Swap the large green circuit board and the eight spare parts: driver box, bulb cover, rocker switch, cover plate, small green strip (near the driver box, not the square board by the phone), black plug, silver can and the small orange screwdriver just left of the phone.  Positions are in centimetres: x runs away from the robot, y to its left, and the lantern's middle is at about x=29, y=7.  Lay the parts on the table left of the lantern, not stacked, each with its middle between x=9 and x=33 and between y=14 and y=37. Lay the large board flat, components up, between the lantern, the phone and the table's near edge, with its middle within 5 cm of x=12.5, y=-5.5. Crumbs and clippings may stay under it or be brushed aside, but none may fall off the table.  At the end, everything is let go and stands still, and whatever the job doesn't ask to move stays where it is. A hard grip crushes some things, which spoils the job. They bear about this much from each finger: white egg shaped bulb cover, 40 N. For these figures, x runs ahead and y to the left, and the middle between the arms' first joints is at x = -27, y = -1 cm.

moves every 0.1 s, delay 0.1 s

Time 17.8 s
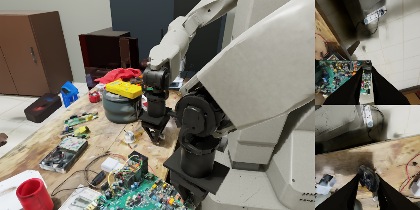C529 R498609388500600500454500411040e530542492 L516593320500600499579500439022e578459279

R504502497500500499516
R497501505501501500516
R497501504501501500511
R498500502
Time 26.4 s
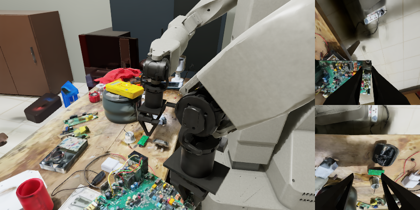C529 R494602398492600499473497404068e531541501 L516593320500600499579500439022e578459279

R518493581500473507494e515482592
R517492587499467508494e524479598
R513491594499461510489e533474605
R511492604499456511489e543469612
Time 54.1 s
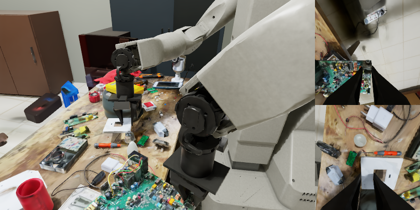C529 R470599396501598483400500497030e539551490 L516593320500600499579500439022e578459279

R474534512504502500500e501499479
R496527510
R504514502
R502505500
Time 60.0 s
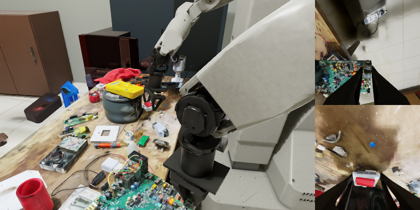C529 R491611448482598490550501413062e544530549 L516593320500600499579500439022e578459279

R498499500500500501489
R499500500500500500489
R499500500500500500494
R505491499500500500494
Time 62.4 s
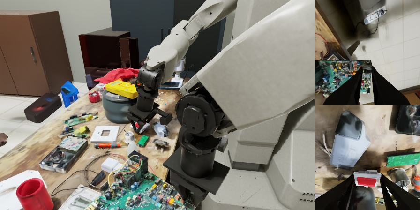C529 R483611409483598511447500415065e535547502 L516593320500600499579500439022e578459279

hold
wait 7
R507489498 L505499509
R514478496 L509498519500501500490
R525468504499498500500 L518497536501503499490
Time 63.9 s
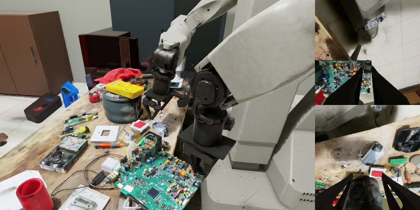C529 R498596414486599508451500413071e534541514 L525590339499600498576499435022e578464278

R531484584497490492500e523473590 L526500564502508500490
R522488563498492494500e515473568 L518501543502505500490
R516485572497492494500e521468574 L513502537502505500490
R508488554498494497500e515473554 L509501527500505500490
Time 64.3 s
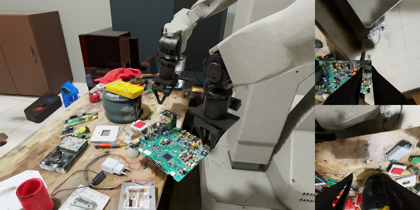C529 R506593434492600505458501409071e539536536 L534590360500600499570499428022e578480278

R507488564498494496500e524471560 L508501536502506501490
R505492545500496497500 L512500537502506500490
R501492554500496497500e524477544 L514501550502510500490
R500490564498495496500 L514503563502514501490
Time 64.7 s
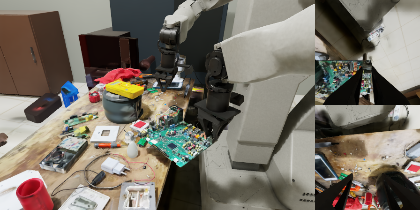C529 R508589453497600503464501407071e546527555 L538590370500600497564498423022e579495280

R497487578498496497500e543466558 L514505578502518501490e506609542
R493487593500498498500e552463561 L514505591503522502490e500620557
R492487597e556462558 L509506603502526502490e490627573
R493486598e559463553 L504506615502529503490e478629589
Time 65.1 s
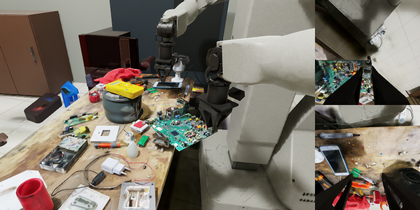C529 R507587474500600501469501405071e557518569 L542592384501600498553498415022e580516287

R493487586e553468543 L495507626502531503490e464628605
R494489575e546473534 L486507636501532504490e449623618
R497493550e530482522 L476506644501531505490e437614630
R500497524e514491510 L467506652501529505490e425603639
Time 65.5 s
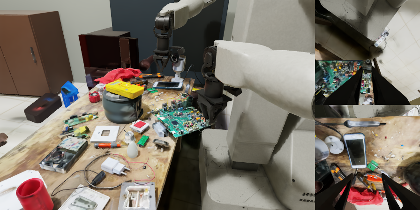C529 R505583499500600501469501405071e571510581 L543596399502600499542498409022e577535298

R500499502 L462506650501526505490e419589639
R501499493 L458507647501523506490e415574637
R501499496 L459507634500520506490e417557624
R501499498 L462508620500517506490e421542610
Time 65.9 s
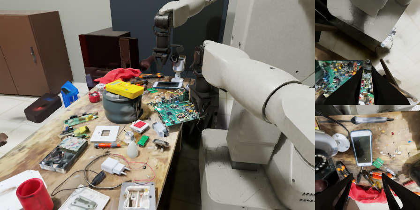C529 R505583503500600501468501405071e574508583 L539599418502600500532499405022e568550315

L468504600500515505490e433530591
L475500579500512505490e446519572
L481496557500508504490e461511552
L488494535501505503490e477505531
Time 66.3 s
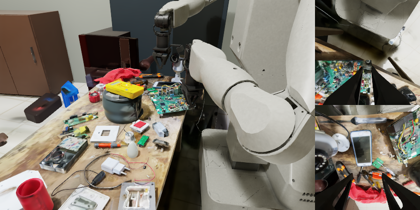C529 R505582502500600501469501405071e574508583 L533602439500600499522499402022e555558333

L494494514501502502490
L498498500
hold
hold
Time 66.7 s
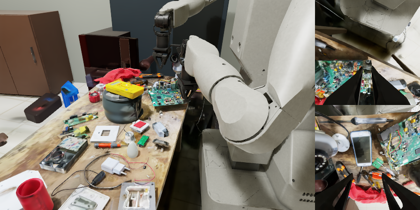C529 R505582502500600501469501405071e574508583 L529600445497600500519501402022e550559340

hold
hold
hold
hold
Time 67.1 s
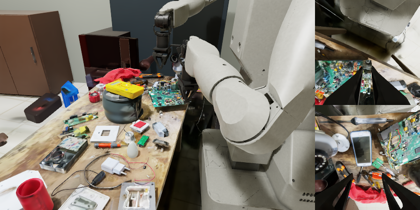C529 R505582502500600501469501405071e574508583 L530601445497600500519500402022e550559340

hold
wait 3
L497509501
L494519503500499500490
L495521502e491494499
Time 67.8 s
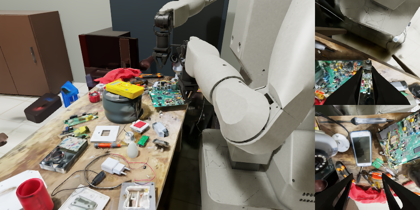C529 R505582502500600501469501405071e574508583 L529602446497600500518501402022e550559340

L497519499e488491496
L498509498
L493502497
L497502497500498500514e492493497
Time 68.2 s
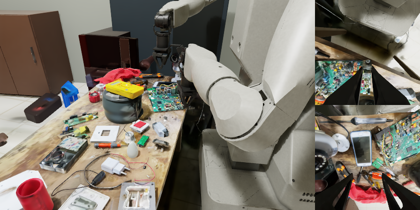C529 R505582502500600501469501405071e574508583 L529608447497600501518501402022e548558340

L498502497499498500507e492494497
L496500496499499500506
L498501497
L502502499
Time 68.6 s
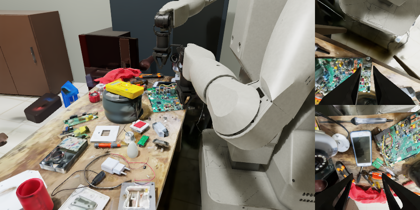C529 R505582502500600501469501405071e574508583 L528608447497600501520502402029e546556339

L502502499
L502502499
hold
hold
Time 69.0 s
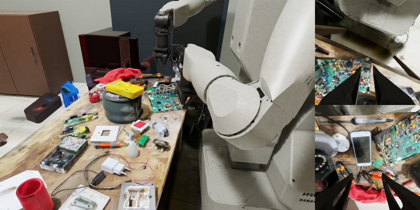C529 R505582502500600501469501405071e574508583 L528608446497600501519501402029e546556339

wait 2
L500496500
L500492499
L499482500
L500474500e478484497
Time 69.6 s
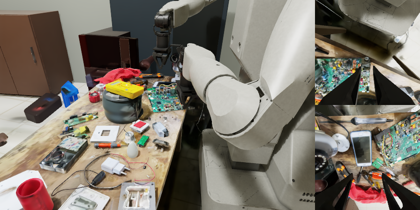C529 R505582502500600501469501405071e574508583 L529607446497600500520501402029e545555339

L498471502501500501516e473480497
L494469500500500502516
L494477500500500502509
L497486501e482484498
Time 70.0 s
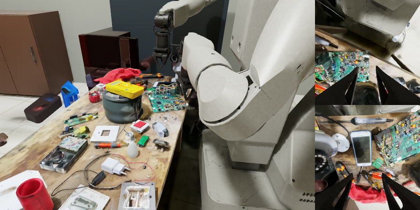C529 R505582502500600501469501405071e574508583 L527596446496600500520501402044e537550338

L501494500e485487498
L501497499
L492495501
L497498501
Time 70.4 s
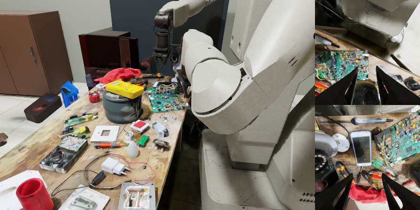C529 R505582502500600501469501405071e574508583 L529595446498600499520500402044e534547338

hold
hold
hold
hold
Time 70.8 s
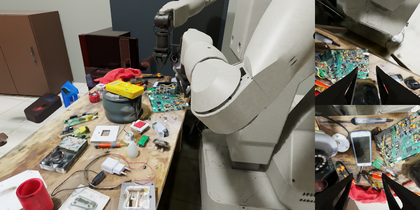C529 R505582502500600501469501405071e574508583 L528595446497600500520500402044e533546338

hold
hold
hold
hold
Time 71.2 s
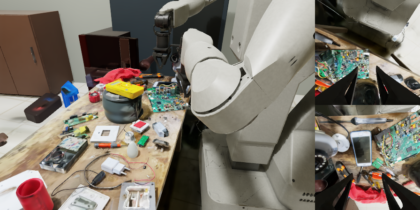C529 R505582502500600501469501405071e574508583 L528594446497600500520500402044e533546338

hold
hold
hold
hold
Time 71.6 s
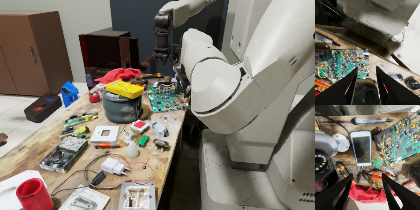C529 R505582502500600501469501405071e574508583 L528594446497600500520500402044e533546338

done
